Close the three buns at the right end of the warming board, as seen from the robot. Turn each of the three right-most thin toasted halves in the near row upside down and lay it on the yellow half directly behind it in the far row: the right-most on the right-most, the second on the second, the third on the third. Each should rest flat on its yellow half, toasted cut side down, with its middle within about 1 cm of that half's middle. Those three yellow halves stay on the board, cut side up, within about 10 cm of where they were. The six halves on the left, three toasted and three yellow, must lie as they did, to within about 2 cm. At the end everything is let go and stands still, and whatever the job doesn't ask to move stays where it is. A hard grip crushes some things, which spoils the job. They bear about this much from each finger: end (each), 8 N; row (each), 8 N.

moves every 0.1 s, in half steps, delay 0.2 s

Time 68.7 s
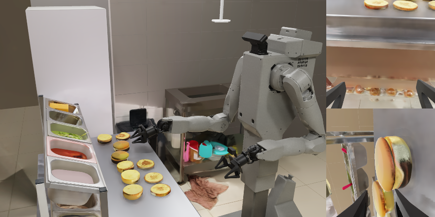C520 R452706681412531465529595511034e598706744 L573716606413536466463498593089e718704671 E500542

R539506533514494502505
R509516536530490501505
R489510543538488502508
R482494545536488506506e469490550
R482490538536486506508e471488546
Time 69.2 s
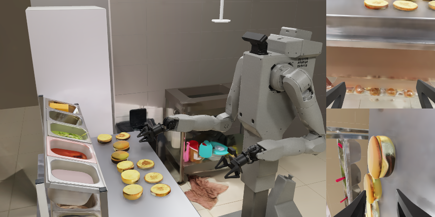C520 R461706687413534465527593524039e604709753 L573716606413536466463498593089e718704671 E500542

R487498532535484505505
R491500529535484505508
R488502536537484504506
R485500542537486504508
R484496539535484503505
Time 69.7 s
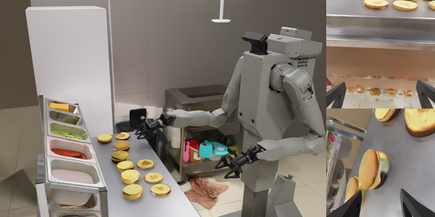C520 R457705696415540465517583553051e596705766 L573716606413536466463498593089e718704671 E500542

R486498535535484503508
R487500538535482503506
R486502540535482503508
R484502541535482503506e474474543
R484500539535482505508e475474542
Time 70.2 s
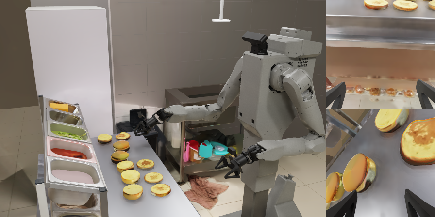C520 R454705704419547466505563577062e589700779 L573716606413536466463498593089e718704671 E500542

R486500535533482505505
R487504532533480503508
R482502540533482503506
R477496542533482505508
R476496538533480505505
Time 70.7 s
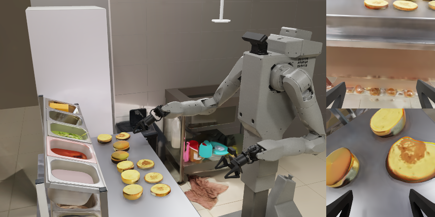C520 R451706712422554468489539592074e582693789 L573716606413536466463498593089e718704671 E500542

R477502536533478503508
R475502535532480502506
R481496527521490502500
R483494521516492502505
R490504515514490502505
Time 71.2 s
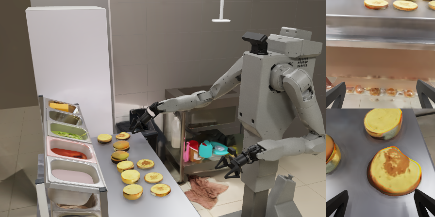C520 R446707720426560470472513595085e575683799 L573716606413536466463498593089e718704671 E500542

R491508511515488500500
R489504517515490500500e480468522
R489496517510494502500e483470521
R485490511
R484494502
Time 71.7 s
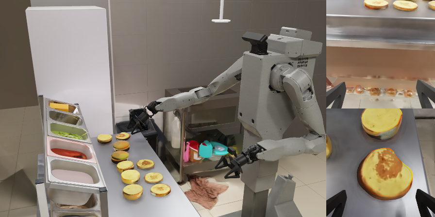C520 R444708722428563471463502593089e571678802 L573716606413536466463498593089e718704671 E500542

R489500496
R498504488
R502504490
R502504494
R501504498
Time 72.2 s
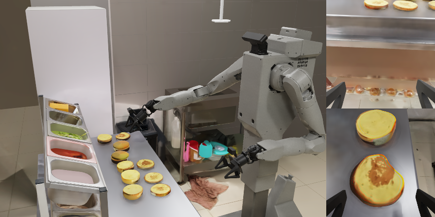C520 R441707724428563471463500593089e569675802 L573716606413536466463498593089e718704671 E500542

R501504498
R503502499
R501502496
R501502498
hold
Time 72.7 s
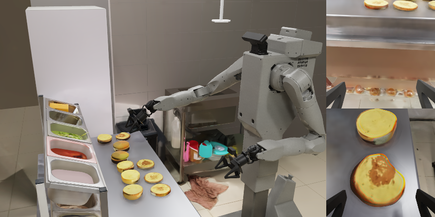C520 R441707723428563471463500593089e568675802 L573716606413536466463498593089e718704671 E500542

R481504488501500496494
R458508477503500493494
R445506465501502492489
R442496457500500494493
R444500462503500493490
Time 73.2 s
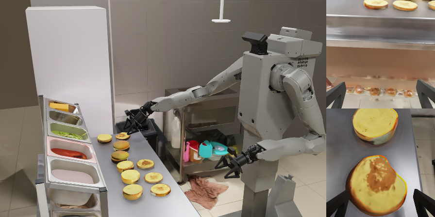C520 R437710722430566473464500593082e565675797 L573716606413536466463498593089e718704671 E500542

R444504467503500493494
R452514474e461474448
R461524480e470478458
R473526491
R484526502
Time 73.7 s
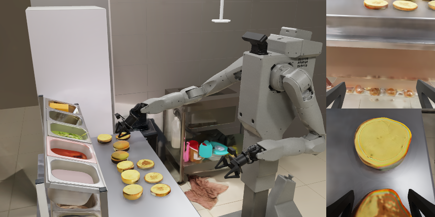C520 R424713713433570473463500593069e555671782 L573716606413536466463498593089e718704671 E500542

R496520500
R502516501
R504510500
R506512502
R512514507
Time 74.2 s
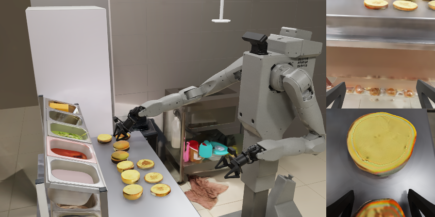C520 R422717713433570473464501593069e554670779 L573716606413536466463498593089e718704671 E500542

R518516509
R537518515
R550516525e527510556
R563522532e533510567
R560518539
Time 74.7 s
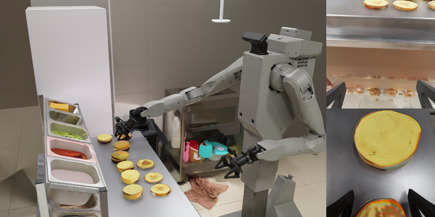C520 R426717712432568472463501593069e556672782 L573716606413536466463498593089e718704671 E500542

R560518537
R562520534
R563522532
R563522530
R563520530
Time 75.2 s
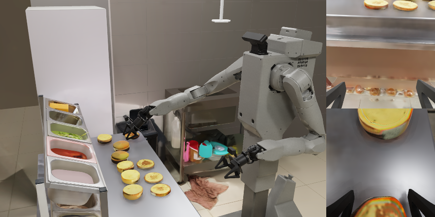C520 R438717718432568472463501593069e563674796 L573716606413536466463498593089e718704671 E500542

R563522532
R546520525
R529520518
R516506513502502494500
R511492511e496484516
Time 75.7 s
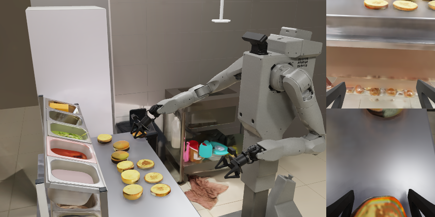C520 R449717722432568472463501593069e570674806 L573716606413536466463498593089e718704671 E500542

R505464504500500500500e493478519
R499438504500500506500
R494450504500500506500
R497474503
R500498504
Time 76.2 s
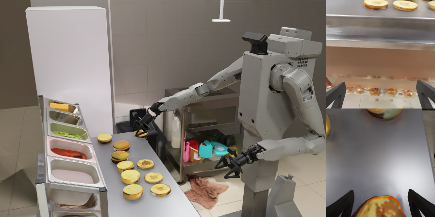C520 R451711723431567473463500593069e570672809 L573716606413536466463498593089e718704671 E500542

R503506503
R503506503
R503506503
R503506503
R501504503
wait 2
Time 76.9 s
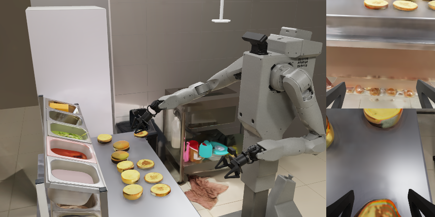C520 R451709723431567472463500593069e570671810 L573716606413536466463498593089e718704671 E500542

hold
R513492505487512501500
R523484512474522500500
R533488513470524501494
R538496513472522500494
R540496514470522501494
R538492513470522501500
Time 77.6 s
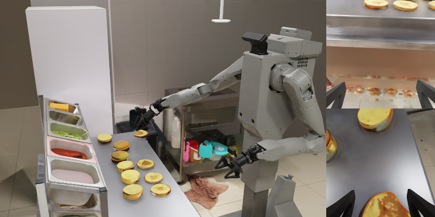C520 R454705725427562471476517596065e575674813 L573716606413536466463498593089e718704671 E500542

R535492514470522501500
R536496512468522500500
R536500512468522500494
R539508509466520499494e559540498
R540512508466518499494e562542495
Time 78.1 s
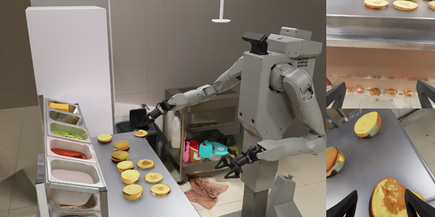C520 R462702730420552470494543590059e587679817 L573716606413536466463498593089e718704671 E500542

R540514508464518498500
R540516508465518497500
R537512510464518498500
R535508510463516500494
R537510510464516498494
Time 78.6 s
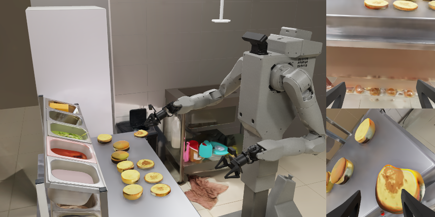C520 R470702732415543469508568573052e600687817 L573716606413536466463498593089e718704671 E500542

R535514510464516498494
R533516509464516498500e570542466
R527526507462514498500e567544456
R522534505460514497500
R514542503465512497494
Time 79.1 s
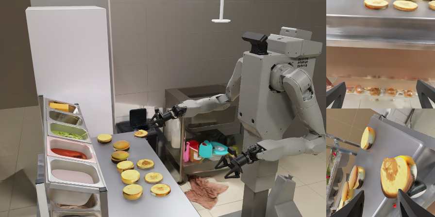C520 R476703735411533468515587547043e615695813 L573716606413536466463498593089e718704671 E500542

R505546504471512497494
R500538506477510499500
R499520504487506501500
R499516504489504500500
R499516504487504499500
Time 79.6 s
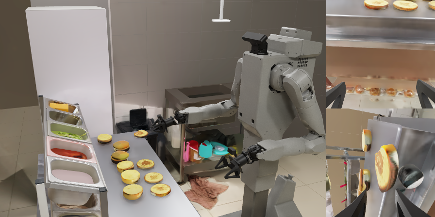C520 R479712735409525467518596522037e625702803 L573716606413536466463498593089e718704671 E500542

R498516506487506499500
R500520500490504498500
R501520498490504498500
R500518500489504500500e513512473
R500514500489502500500
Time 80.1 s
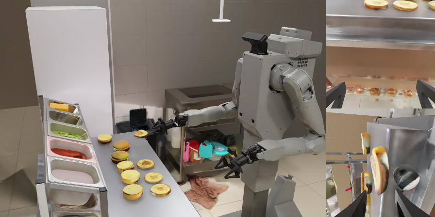C520 R478715736408522468519597512037e627705799 L573716606413536466463498593089e718704671 E500542

R500510500494502500500
R499506502
hold
hold
hold
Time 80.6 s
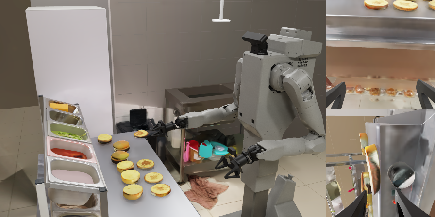C520 R479718735408520467519598506037e629706795 L573716606413536466463498593089e718704671 E500542

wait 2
R481496493
R465494484
R465490484
R470488484
R476496486
R477504487
R480502485
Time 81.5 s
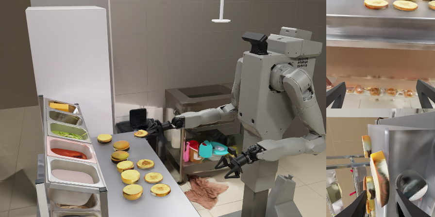C520 R472716734407519468518598506037e623707793 L573716606413536466463498593089e718704671 E500542

R485496490
R487498490
R487502488
R489502489
R495494491501498498478
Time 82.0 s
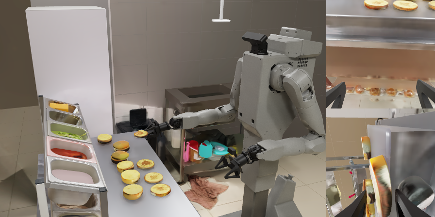C520 R468717733407520469519598506037e620707791 L573716606413536466463498593089e718704671 E500542

R500488494501498498478
R501492496500498500489e501502492
R501496496e504504491
hold
R502500494
